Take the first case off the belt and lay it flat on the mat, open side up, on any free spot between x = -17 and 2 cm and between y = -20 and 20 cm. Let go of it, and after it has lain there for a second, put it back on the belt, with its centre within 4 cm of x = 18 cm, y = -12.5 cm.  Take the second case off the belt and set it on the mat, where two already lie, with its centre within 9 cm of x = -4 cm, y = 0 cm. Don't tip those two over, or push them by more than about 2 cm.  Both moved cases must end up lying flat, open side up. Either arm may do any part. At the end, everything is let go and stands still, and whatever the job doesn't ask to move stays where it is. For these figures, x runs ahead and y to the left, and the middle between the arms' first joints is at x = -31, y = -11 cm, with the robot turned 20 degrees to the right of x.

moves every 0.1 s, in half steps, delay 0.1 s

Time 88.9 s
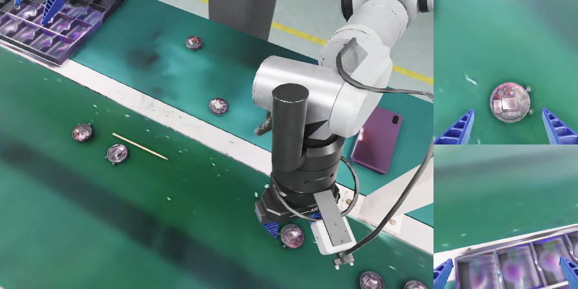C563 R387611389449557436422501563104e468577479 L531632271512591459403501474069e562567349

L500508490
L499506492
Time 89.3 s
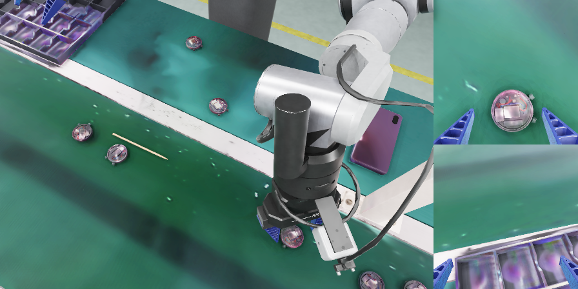C563 R387611389449557436422501563104e468577479 L532634269512591459403501474069e562567348

L496506495500500503488
L499506494500500500494
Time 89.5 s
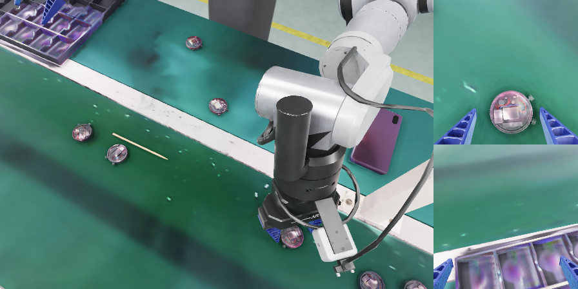C563 R387611389449557436422501563104e468577479 L532634269511591460403500474061e562567348

L498502496500500500469
L497500498500500500470
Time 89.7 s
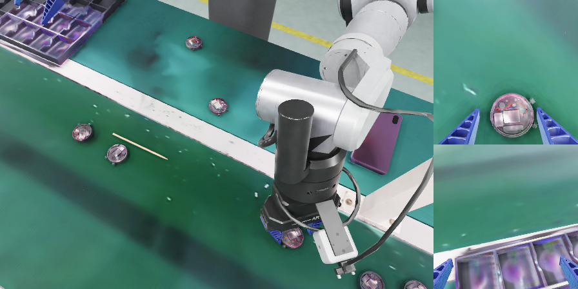C563 R387611389449557436422501563104e468577479 L532635269511591460403500474052e561566348

L496500499500500500483
L496500499500500500487
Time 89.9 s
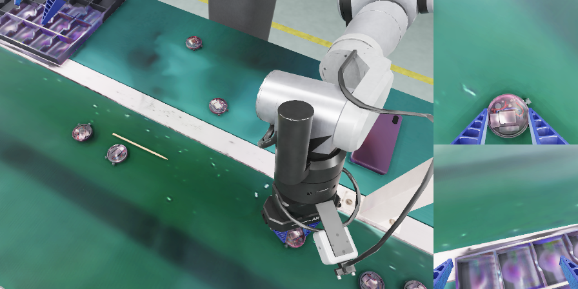C563 R387611389449557436422501563104e468577479 L532635269511591460403500474041e561566348

L496500499498500499488
L497500500498500499488
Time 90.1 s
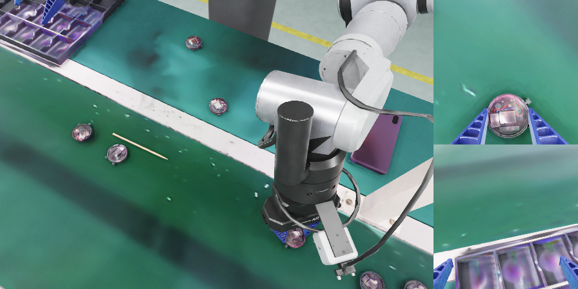C563 R387611389449557436422501563104e468577479 L532635268512591460404501474041e561566348

hold
hold
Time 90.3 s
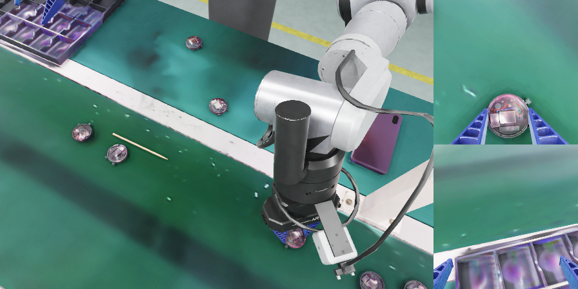C563 R387611389449557436422501563104e468577479 L532635268512591459404501474041e561567348

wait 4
L497488510
L496476522
L496474542
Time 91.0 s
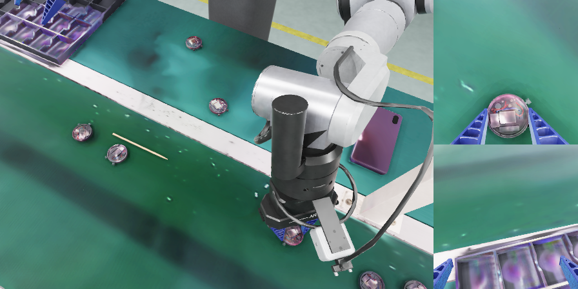C563 R387611389449557436422501563104e468577479 L531633270512591459403501474041e562567349

L493476558
L493482555
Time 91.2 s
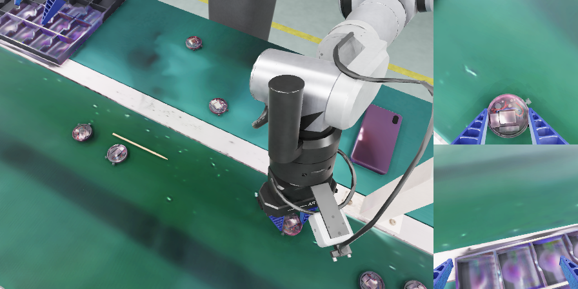C563 R387611389449557436422501563104e468577479 L530631275512591459404501474041e563568351

L493486555
L494488564
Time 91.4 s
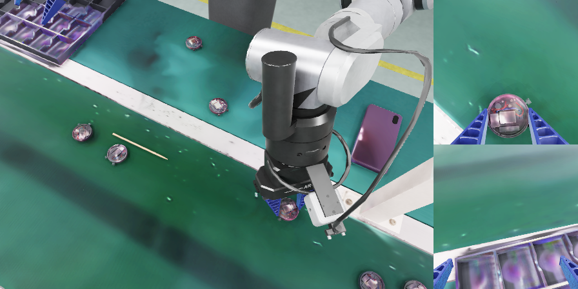C563 R387611389449557436422501563104e468577479 L529629281512591459404500474041e565569355

L490490568
L490492568
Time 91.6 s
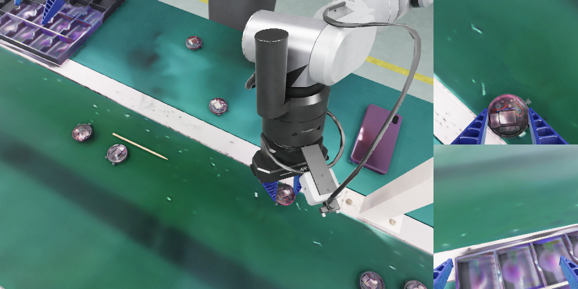C563 R387611389449557436422501563104e468577479 L527627290512591459404501474041e566571360

L489494570
L492496570
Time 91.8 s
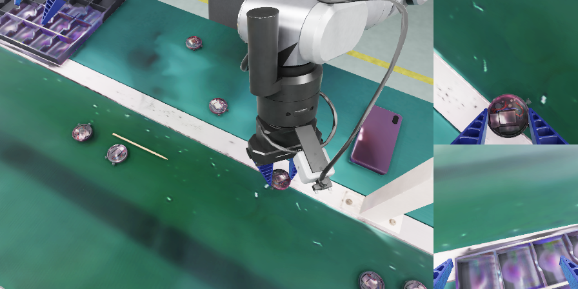C563 R387611389449557436422501563104e468577479 L526627295512591459404501474041e567572363

L490498568
L491500571e516502535
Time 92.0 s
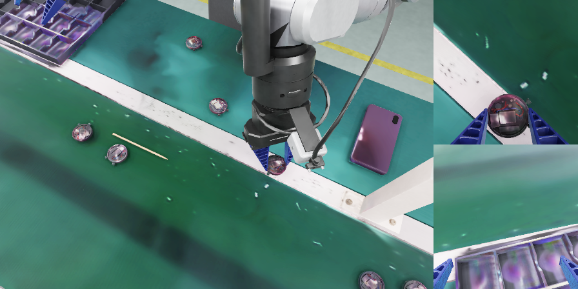C563 R387611389449557436422501563104e468577479 L525626304512590459404501474041e568573368

L489500570e517500533
L492500570
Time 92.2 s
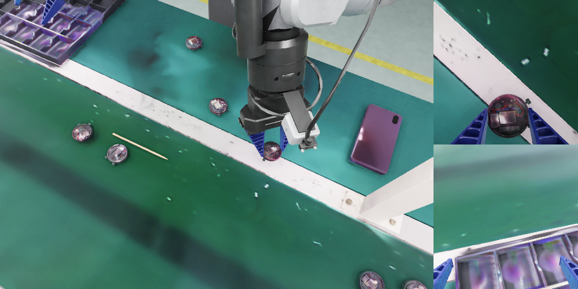C563 R387611389449557436422501563104e468577479 L524626310512591459404500473041e569573371

L491502571
L491504571
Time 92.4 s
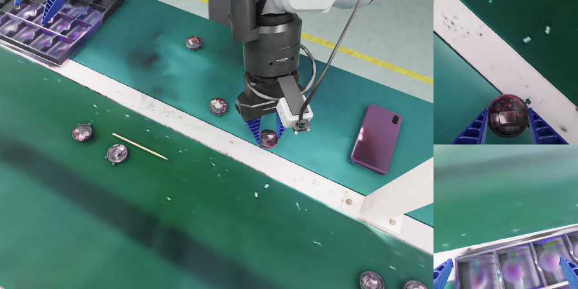C563 R387611389449557436422501563104e468577479 L522626317512590459404500474041e569573375

L489508570
L491510571
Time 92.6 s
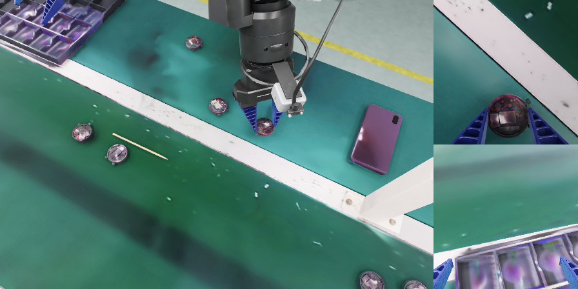C563 R387611389449557436422501563104e468577479 L521627324512590459404500474041e570574379

L490510568
L496506542
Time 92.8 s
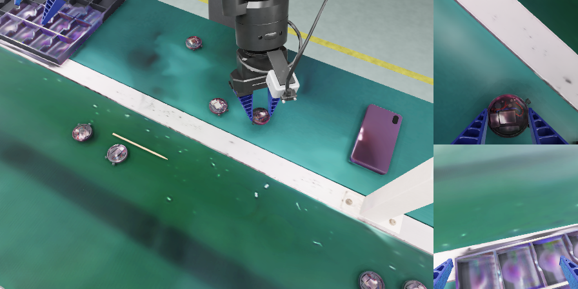C563 R387611389449557436422501563104e468577479 L520628331512590459404500474041e570574383

L497508533e511496509
L499508534e511494509
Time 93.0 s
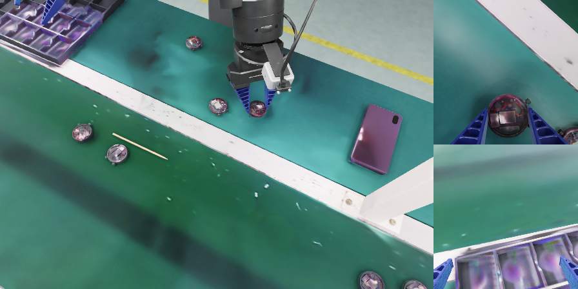C563 R387611389449557436422501563104e468577479 L519629335511591459404500474041e570574385

L500510536
L501508528
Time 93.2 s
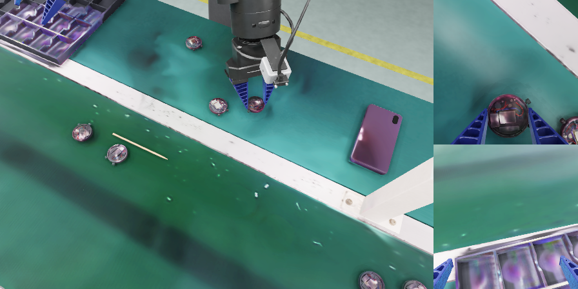C563 R387611389449557436422501563104e468577479 L518629339511591459404500474041e571574386

L499506517
L500506513
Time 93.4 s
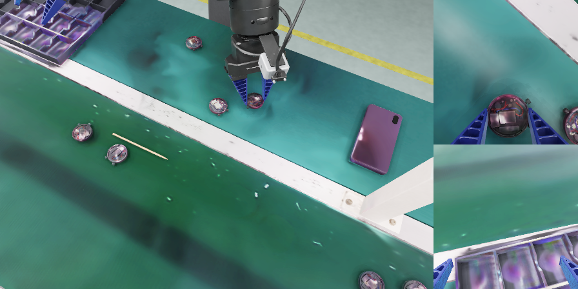C563 R387611389449557436422501563104e468577479 L518630341511591459403500474041e571573388

L501508511
L503510512
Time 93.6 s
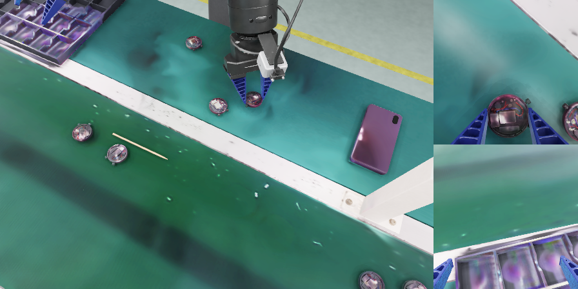C563 R387611389449557436422501563104e468577479 L517630343511591459403500474041e571573388

L503508510
L504506508
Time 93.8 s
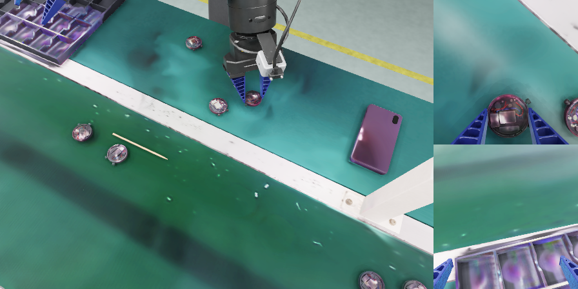C563 R387611389449557436422501563104e468577479 L517631344511591459403500474041e571573389

L502508507
L504510505
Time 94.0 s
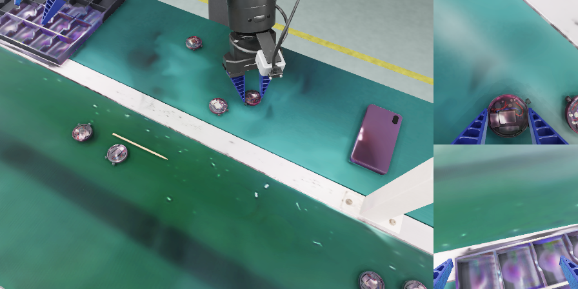C563 R387611389449557436422501563104e468577479 L517632345511591459403500474041e571573389

L504510505
L506506502e508496493
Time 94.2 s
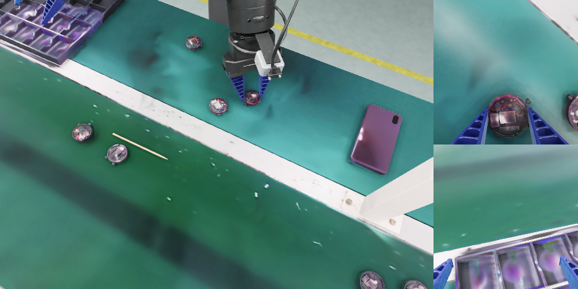C563 R387611389449557436422501563104e468577479 L517633345511591459403500474041e571573390

L504502501e509498492
L504500498
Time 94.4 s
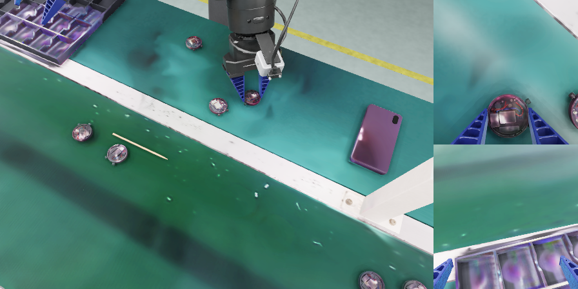C563 R387611389449557436422501563104e468577479 L517633346511591459404500474041e571573389

hold
hold
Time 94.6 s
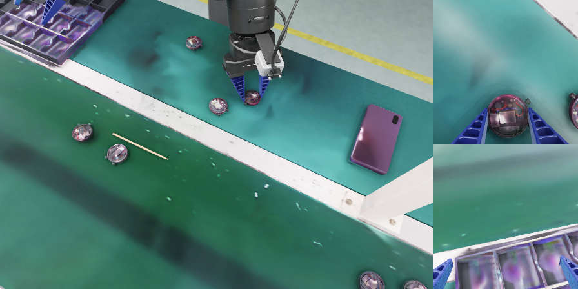C563 R387611389449557436422501563104e468577479 L517633346512591459403501474041e571573389

hold
L503500500500500500516
L503502500500500500516
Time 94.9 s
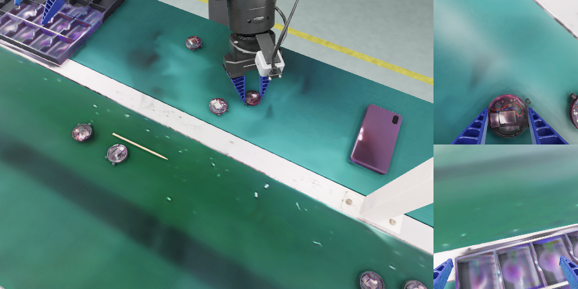C563 R387611389449557436422501563104e468577479 L517633345512591459403501474044e572573389

L502502501500500500511
hold
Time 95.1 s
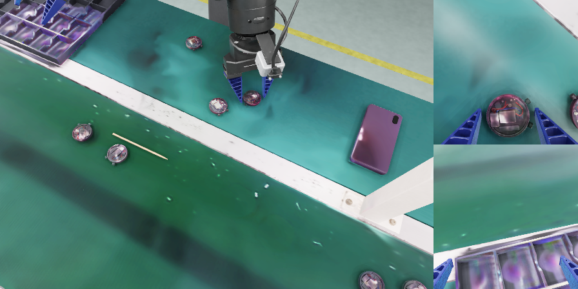C563 R387611389449557436422501563104e468577479 L517633345511591459403500474055e572573389

L500482500
L500464500
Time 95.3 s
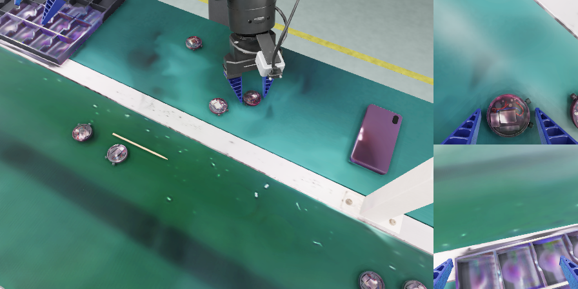C563 R387611389449557436422501563104e468577479 L518633346512591459403501474055e572573389

L497442498
L495430496
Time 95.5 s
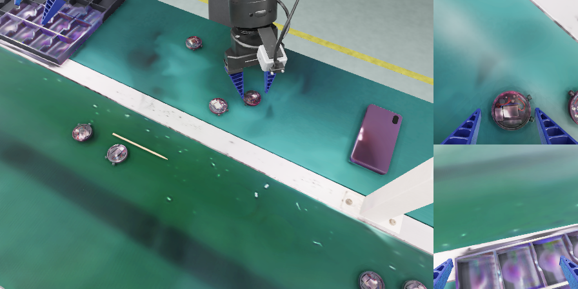C563 R387611389449557436422501563104e468577479 L518628346512591459403502474055e570573391

L498458499
L503490502
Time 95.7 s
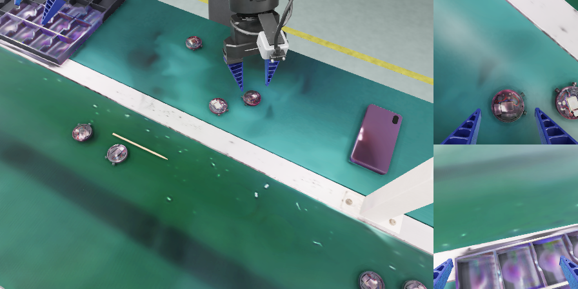C563 R387611389449557436422501563104e468577479 L517621346511591459403501474055e566574398

hold
hold
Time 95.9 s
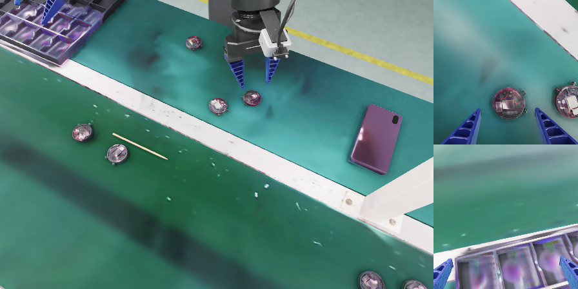C563 R387611389449557436422501563104e468577479 L517621346512591459403501474055e565574400

hold
hold
